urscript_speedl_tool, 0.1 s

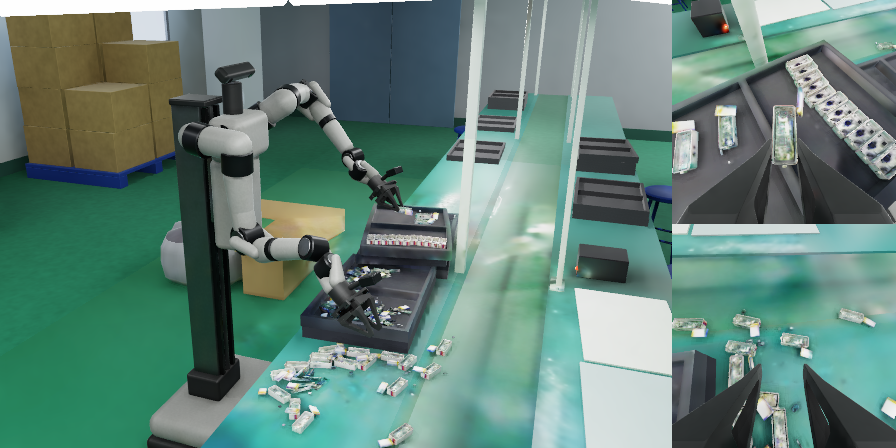R 89 751 1324, 66 63 -42, -49 -7 -87, 42. L 214 683 2033, 62 59 -51, -64 1 -77, 23. Camera 875, 0 34 94, 100 0 0

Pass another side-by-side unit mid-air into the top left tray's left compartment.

speedl(in_tool([-0.076, 0.117, 0.141, -0.19, 0.03, 0.26]), a=5) # right
rq_move(136) # right
speedl(in_tool([-0.125, -0.211, -0.097, 0.49, -0.14, -0.47]), a=5) # left
rq_move(219) # left
